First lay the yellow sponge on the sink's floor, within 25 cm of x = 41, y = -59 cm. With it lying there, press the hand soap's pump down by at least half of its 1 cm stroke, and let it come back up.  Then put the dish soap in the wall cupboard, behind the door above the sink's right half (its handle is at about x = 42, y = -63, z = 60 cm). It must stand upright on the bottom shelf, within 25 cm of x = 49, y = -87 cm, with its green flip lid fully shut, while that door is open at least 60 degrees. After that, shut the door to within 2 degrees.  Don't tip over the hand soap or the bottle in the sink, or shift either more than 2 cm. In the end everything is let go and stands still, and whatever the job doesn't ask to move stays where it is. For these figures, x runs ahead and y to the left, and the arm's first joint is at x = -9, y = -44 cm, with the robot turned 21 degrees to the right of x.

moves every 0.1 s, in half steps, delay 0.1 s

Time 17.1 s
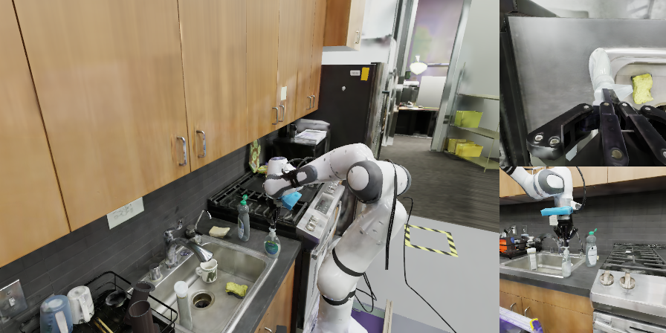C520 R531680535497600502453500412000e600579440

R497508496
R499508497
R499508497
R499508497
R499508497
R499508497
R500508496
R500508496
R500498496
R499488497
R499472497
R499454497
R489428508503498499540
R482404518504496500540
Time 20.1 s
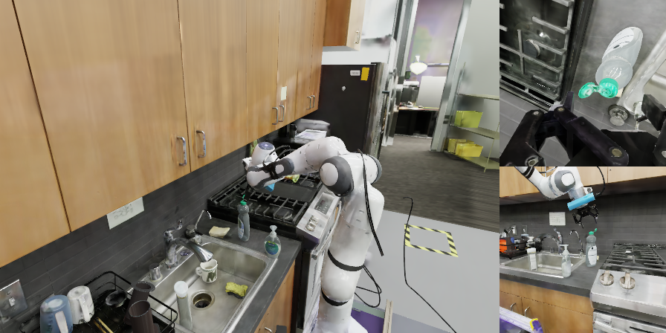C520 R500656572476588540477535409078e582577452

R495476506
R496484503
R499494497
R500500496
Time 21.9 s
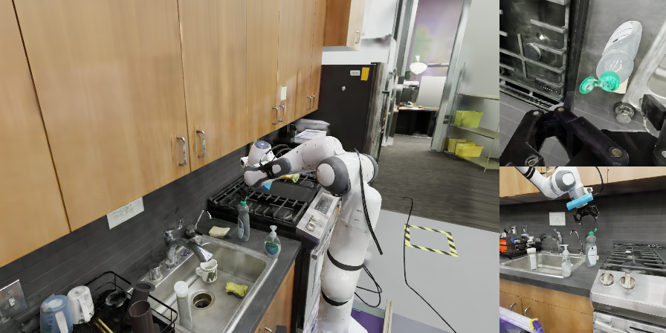C520 R497659573481589541463532413078e577577453

R492556541505520498500
R495546540507512499500
R495536536506508501500
R495520527505506503500
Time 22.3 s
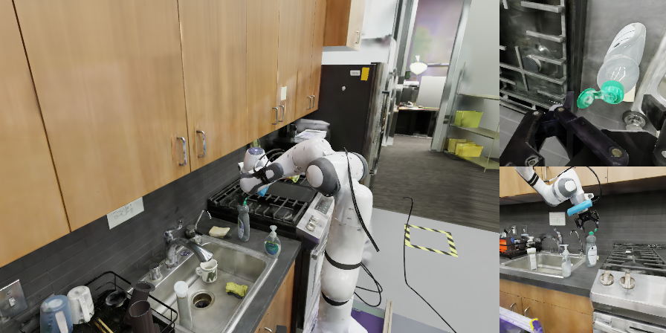C520 R496665576485590542460533414078e572578455

R496508520504506505500
R498500517504504505500
R500498513504504505500
R502498510504502505492
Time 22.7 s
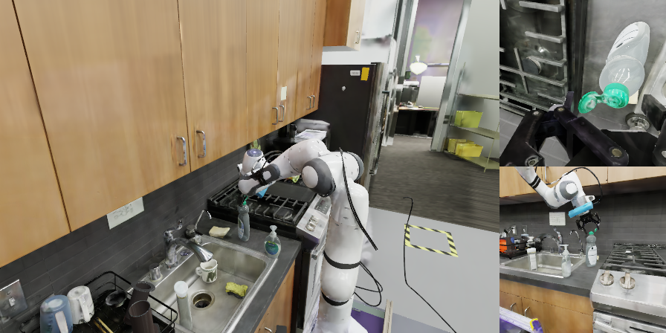C520 R496666577485590542459533415078e569578456

R501498507504502505492
R500500500508502502486
R497500494512502499492
R497500489518502496487
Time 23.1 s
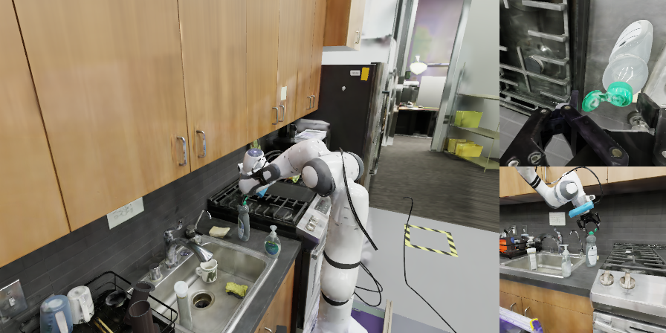C520 R496665578486588545459536416061e570578456

R497500485522502493493
R497500480524500492489
R501508471523500491494
R500508470523500494489
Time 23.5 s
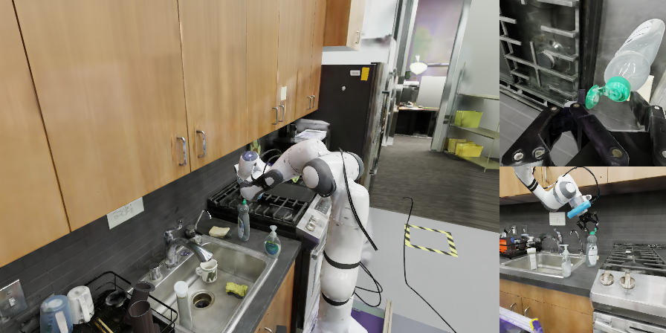C520 R495664579491584554461547421049e570578456

R502508470523500494494
R501504469523500494489
R499504468523498494494
R501502471517498498488
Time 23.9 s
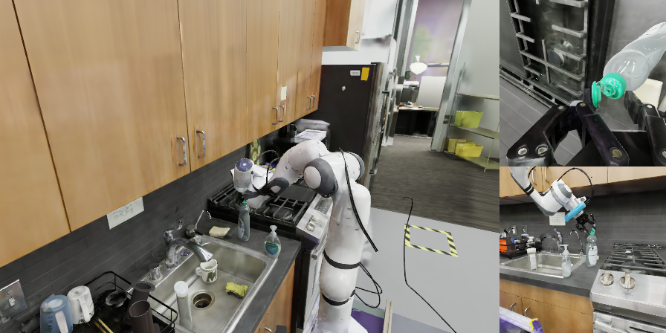C520 R494665577497577564464559427038e570578455

R504502475509498500492
R507502479504500502494
R508500481
R509500482
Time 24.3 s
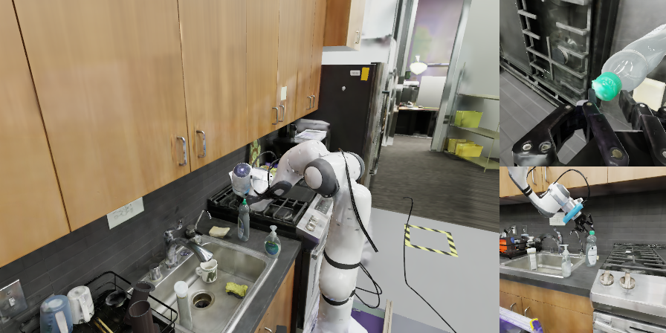C520 R493665576497575566465561429031e571578454

R509500482
R508500484
R505500487
R503500490
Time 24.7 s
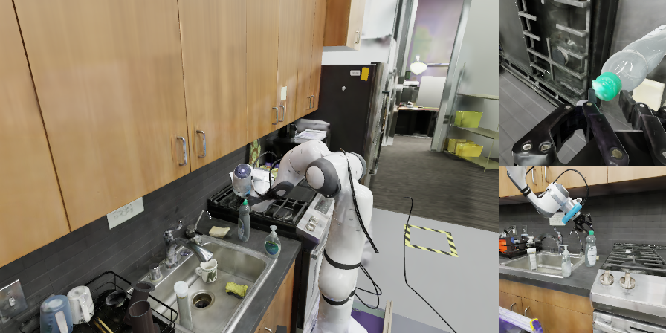C520 R494665574497574567465562430031e572577453

hold
hold
R498500504
R497500505
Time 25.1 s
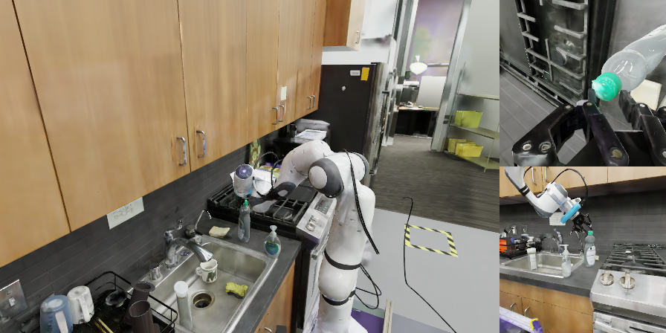C520 R495665573496574567465562430031e573577453

R497500505
R497500505
R497500505
R497500505
R497500505
R497500505
R497500505
R497500505
R497500505
R497500505
R497490496502500501515
R499480488502498501515
R501456469499498502513
R504436450
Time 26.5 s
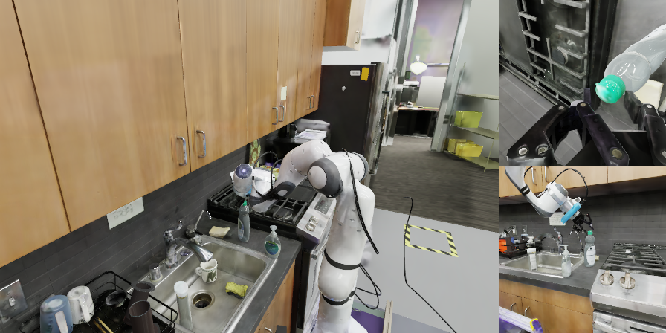C520 R494663573496574567464562430046e575577452

R510410420495496506500
R518394392490494511500
R526384365484492517500
R532384345483488520500
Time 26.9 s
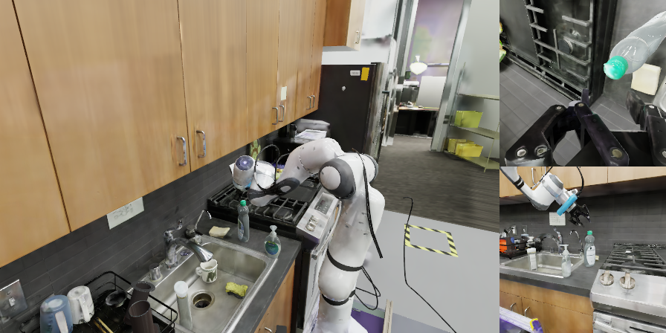C520 R492648566491573567461559430046e585577446

R534386335480486521500
R535390333479484523500
R530392335478484525500
R524394339478484525500
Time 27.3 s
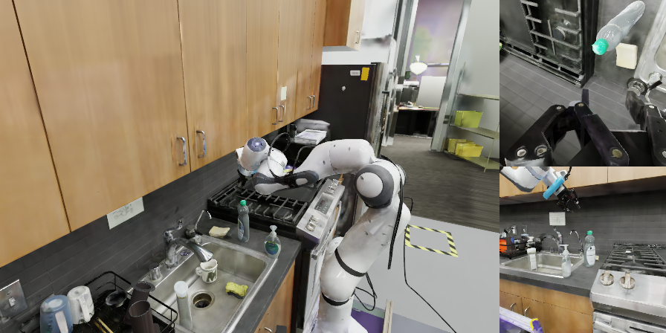C520 R494627546477575562457549424046e604581437

R511394345480486526500
R498392352480486526500
R483388365479490527500
R470382376479494527500
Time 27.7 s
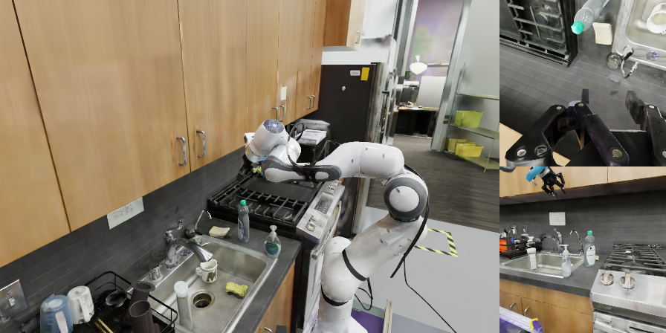C520 R494607527462574555454537419046e617587432

R455378388478498529500
R441378397478502529500
R429378407478504529500
R420378415479506527500
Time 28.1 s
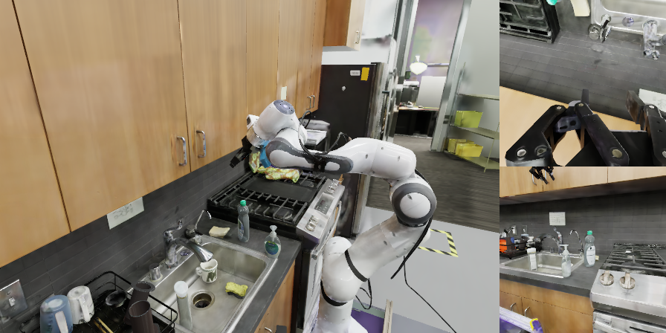C520 R485584510447569550448520417046e618587432

R415388429478508525500
R415398438479508523500
R424418451482508518500
R435432459482506513500
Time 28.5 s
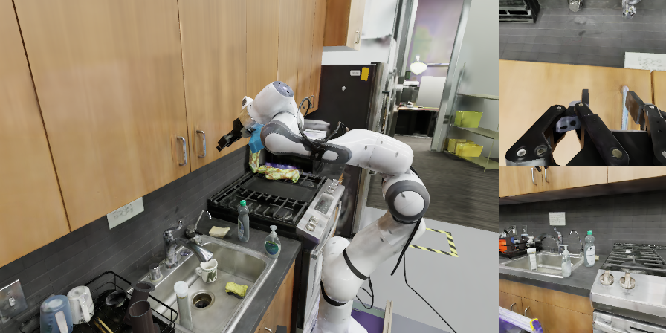C520 R475568502440564548443508418046e613584432

R453454469485504508500
R467470476487502504500
R482488482490502502500
R492500485492500498500
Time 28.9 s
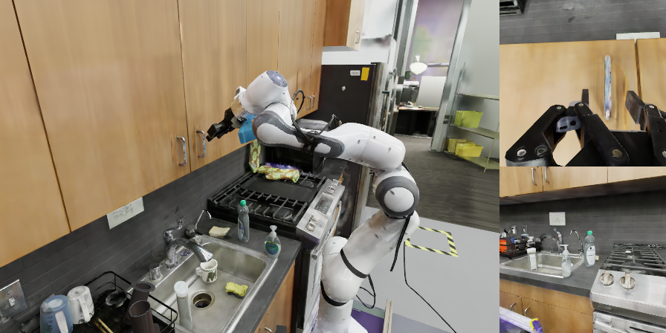C520 R468561500437562548440502420046e607582433

R498506486493500496500
R502508488493498496500
R505510487493498496500
R505510487493498496500
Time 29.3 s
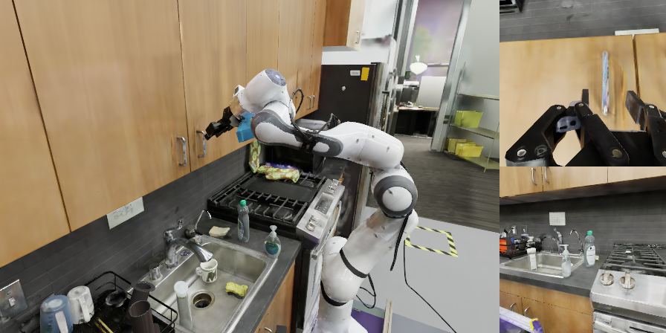C520 R468561500438562547440501420046e606581434

R504508488493498496500
R501504489
R499502493
hold
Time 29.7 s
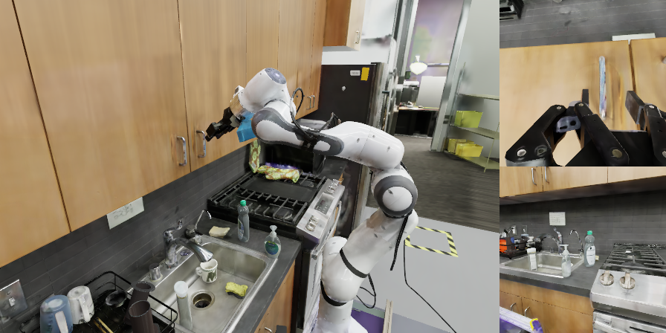C520 R468562498438564545441500420046e606581434

hold
hold
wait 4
R494508508
R485516512
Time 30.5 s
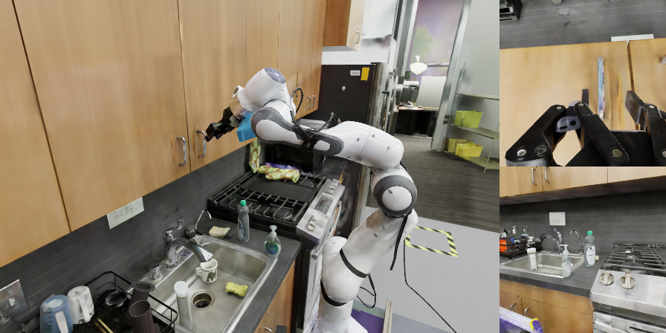C520 R468562498438565545441500420046e605581434

R465534524
R447548536
R441550539
R443550536
